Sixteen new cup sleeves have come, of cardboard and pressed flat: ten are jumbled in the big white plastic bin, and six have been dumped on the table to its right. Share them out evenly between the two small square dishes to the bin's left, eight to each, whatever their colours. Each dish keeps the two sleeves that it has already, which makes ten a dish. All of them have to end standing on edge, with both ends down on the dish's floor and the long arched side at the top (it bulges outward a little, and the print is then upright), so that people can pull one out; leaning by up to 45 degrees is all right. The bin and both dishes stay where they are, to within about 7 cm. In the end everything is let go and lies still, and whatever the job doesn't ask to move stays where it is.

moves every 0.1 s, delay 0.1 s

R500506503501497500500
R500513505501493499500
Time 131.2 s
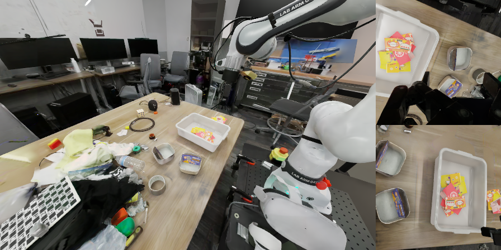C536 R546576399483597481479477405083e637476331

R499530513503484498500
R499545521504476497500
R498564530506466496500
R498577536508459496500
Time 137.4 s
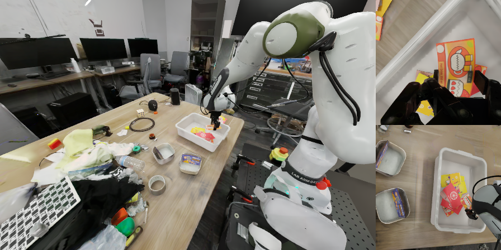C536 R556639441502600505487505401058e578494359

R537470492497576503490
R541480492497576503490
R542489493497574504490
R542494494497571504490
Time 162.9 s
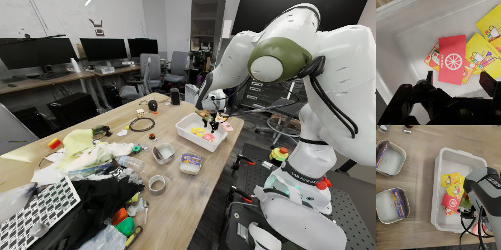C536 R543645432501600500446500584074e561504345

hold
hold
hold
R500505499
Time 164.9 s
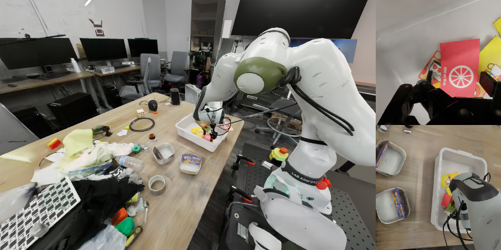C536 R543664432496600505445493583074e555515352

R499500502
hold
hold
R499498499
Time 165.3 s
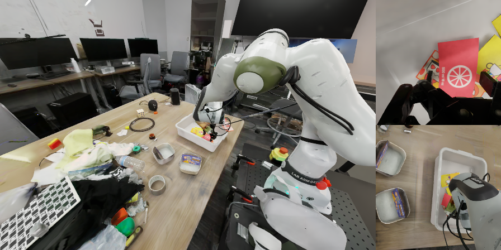C536 R543665433496600506446493584074e555515353

R499498499
R499498499
R500498499
R500498499
R500498499
R500498499
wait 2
R501500498
R502500498
R502500498
R502500498500500500492
R502500498500500500492
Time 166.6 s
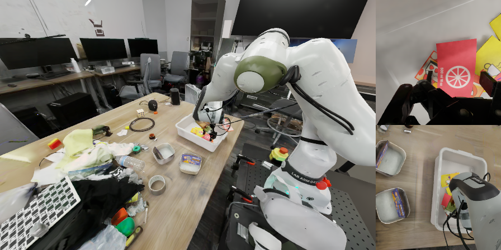C536 R543664433496600506446492584069e555514353

R501500498500500500485
R501500499500500500490
R501500499500500500483
R501501499500500500488
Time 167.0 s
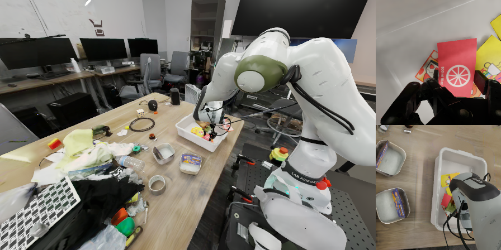C536 R543664432495600506446492584058e556514353

R500497499500500500488
R500494500500500500488
R500478500500494499490
R500463501500489499490
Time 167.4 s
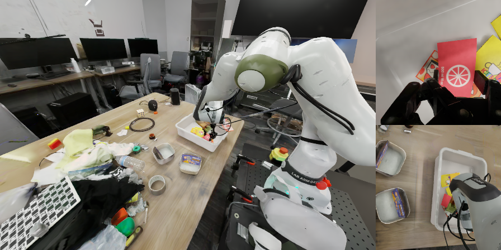C536 R543662433496600506443492582058e557511352

R500439501499478498490
R500421498497469499490
R509417496496461499490
R520419495495457499490
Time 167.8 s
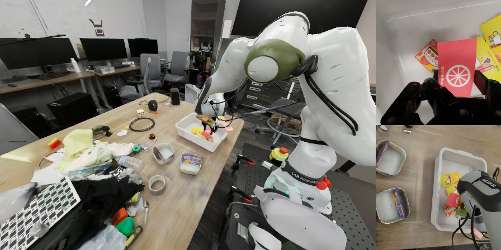C536 R543642436497600506420494559058e566500349

R543441498495455498490
R561460502495453497490
R575483506496454497490
R581497511497456496490
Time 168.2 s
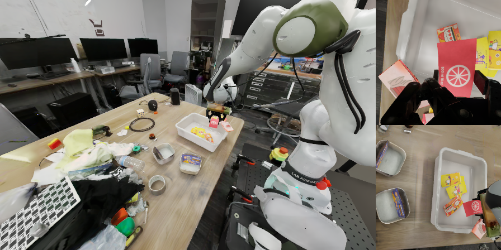C536 R557630438497600502402497522058e578490350

R570508512498464497490
R556515513499470497490
R532519509500480498490
R515521507501488498490
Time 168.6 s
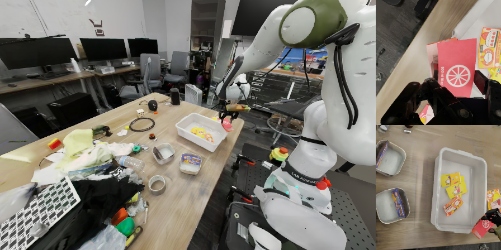C536 R578634440498600498401498488058e585488357

R504517506502494498490
R501515506502498497490
R501511507501499497490
R503508508501500497490
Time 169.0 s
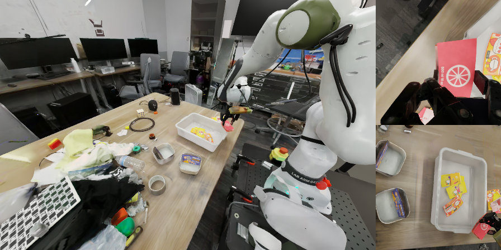C536 R577637439498600498401498484058e585489359

R504505509
R504504511
R503503511
R503503510
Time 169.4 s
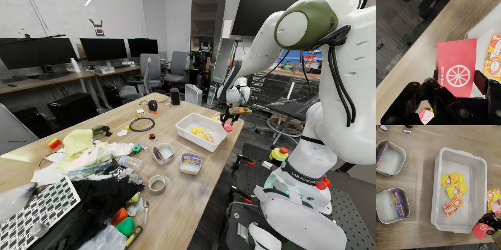C536 R578638439499600499401498484058e584490359

R502503509
R501503508
R501502505
R500501503
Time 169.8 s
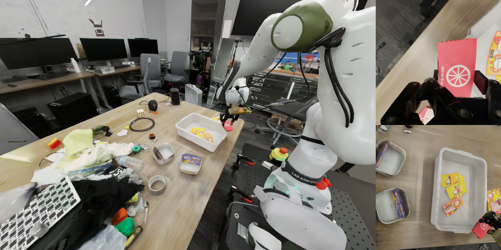C536 R578639442500600500401500484058e583491360

hold
hold
R499498499
R500498498
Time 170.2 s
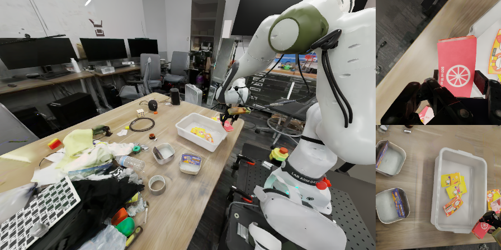C536 R578639442501600500401501484058e582491360

R500498498
R500498498
R500498498
R500498498
R499498498
R499499498
R499499497
R499499497500500501516
R499498497500500501516
R499495497500499501516
R499491497500498500508
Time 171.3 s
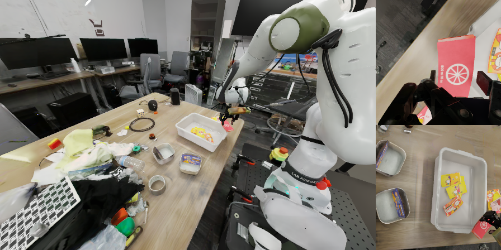C536 R578638442500600500401500484074e582491360

R496486496500489500500
R493483495499480499500
R486484492499464499500
R481486491500451500500
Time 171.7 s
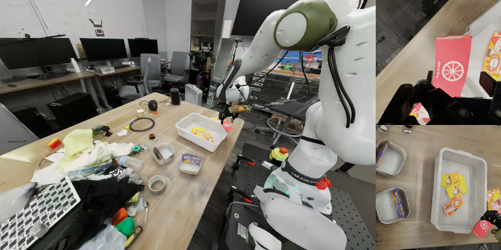C536 R575634442500600500407500462074e585488358

R477491490500440500500
R474495489500433500500
R473498490500430500500
R473499493501429500500
